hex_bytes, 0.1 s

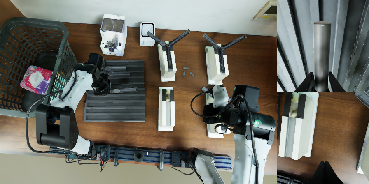R 270 654 131, -18 92 34, 98 16 8, 0. L -149 814 266, 23 97 2, -1 -2 100, 15. Camera 897, 1 95 30, 100 -1 0

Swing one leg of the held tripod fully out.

83378880B8437DA809FFF7C77E37D980877780CFFF
